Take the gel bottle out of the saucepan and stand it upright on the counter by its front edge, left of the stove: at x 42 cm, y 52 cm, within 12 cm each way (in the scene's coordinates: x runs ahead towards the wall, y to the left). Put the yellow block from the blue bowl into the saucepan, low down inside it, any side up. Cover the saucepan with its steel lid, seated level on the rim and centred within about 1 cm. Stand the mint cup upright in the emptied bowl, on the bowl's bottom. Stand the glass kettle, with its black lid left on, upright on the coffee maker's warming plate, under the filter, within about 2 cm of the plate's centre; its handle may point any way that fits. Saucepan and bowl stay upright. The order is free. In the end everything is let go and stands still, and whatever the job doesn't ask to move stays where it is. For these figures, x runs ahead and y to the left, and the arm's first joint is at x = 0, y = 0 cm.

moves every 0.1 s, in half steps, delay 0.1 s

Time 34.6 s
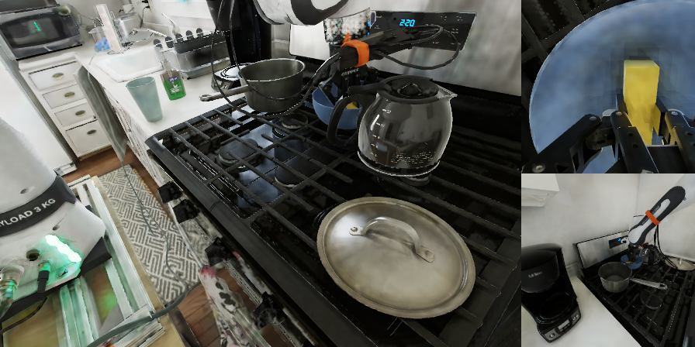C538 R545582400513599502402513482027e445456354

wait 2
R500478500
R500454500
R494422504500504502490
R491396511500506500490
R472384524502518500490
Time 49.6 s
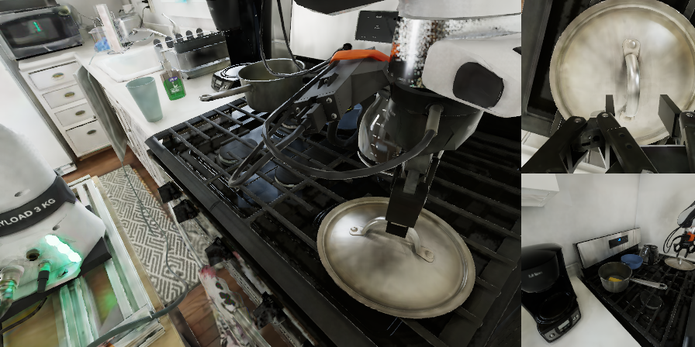C538 R534571304498600499551502586047e437444332

R494526502
R494524502
R494524502
R494524502
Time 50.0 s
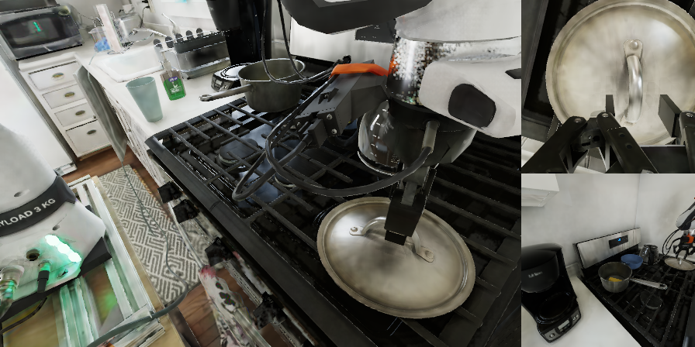C538 R534575304498600499551502586047e439445333

R494518502
R494512502
R494508504
R494506504
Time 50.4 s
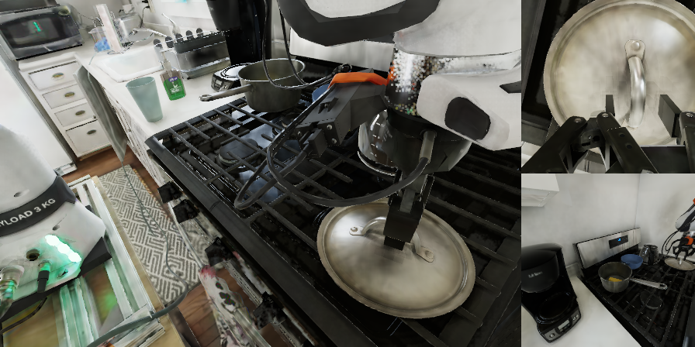C538 R534576304499600499551502586047e440446333

R492504503
R492500503
R494496502
R496494504
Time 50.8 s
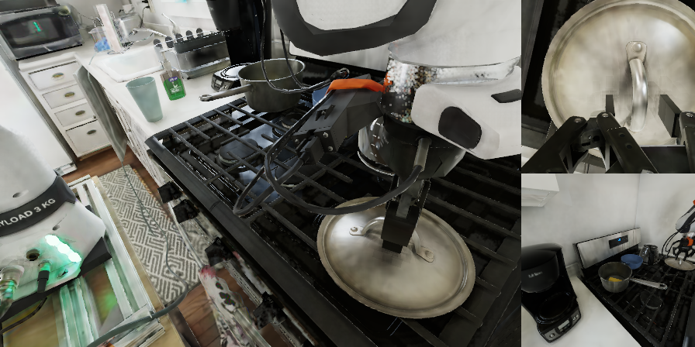C538 R534578304499600499551501586047e440446332

R496492504
R496492504
R496494502
hold
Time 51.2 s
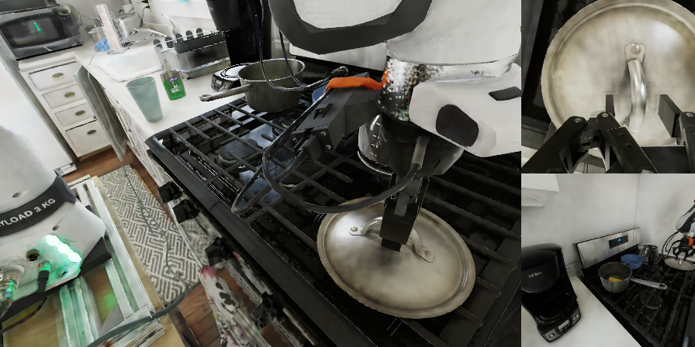C538 R534577304500600499551501586047e439445332

hold
hold
hold
hold
R502502498500500502460
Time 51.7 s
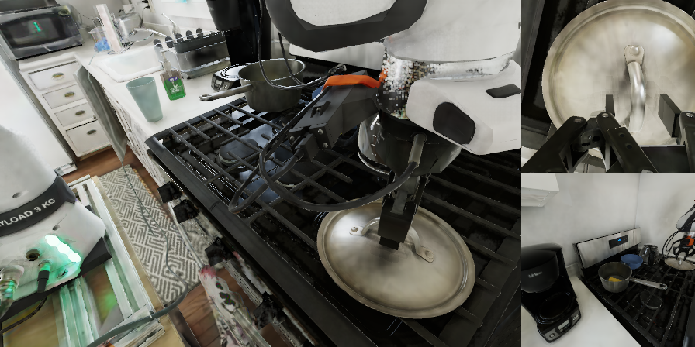C538 R533576304500600500551500586046e439445332

R502502498500500502460
R502502498500500502460
R502502498500500502465
R502502498500500502474
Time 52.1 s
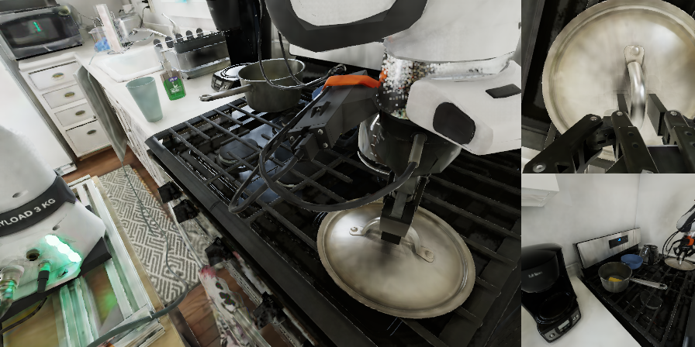C538 R533576304500600500551500586017e439445332

R502502500500500502483
R502502500500500502486
R502502500500500502486
R502502500500500502486
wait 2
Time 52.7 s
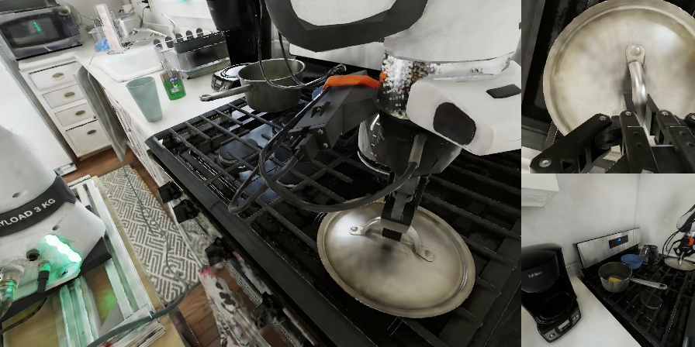C538 R533576304500600500551500586014e439445332

hold
hold
hold
hold
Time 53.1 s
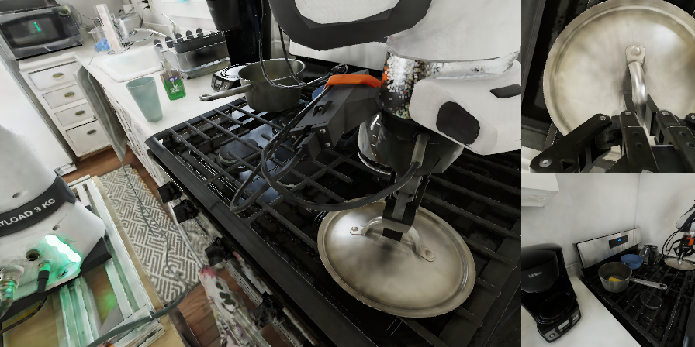C538 R534576304499600500551501586014e439445332

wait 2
R496482502
R494460504
R478442522
R461424537
